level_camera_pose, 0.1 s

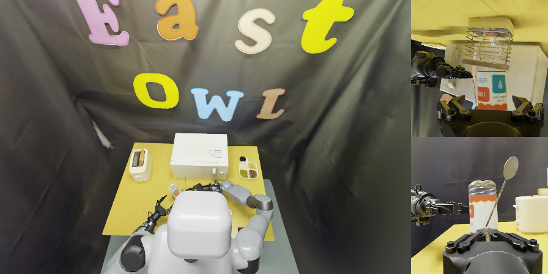R -137 1250 486, -99 2 -11, -11 6 99, 9. L -236 1226 422, 56 7 82, -82 15 55, 88. Camera 1382, 0 78 62, 100 0 0
R466812372401502489489506599009 L441806355556507582418515555088

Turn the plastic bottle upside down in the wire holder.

R465814372401501489489506599000 L441806355556507582418515555089
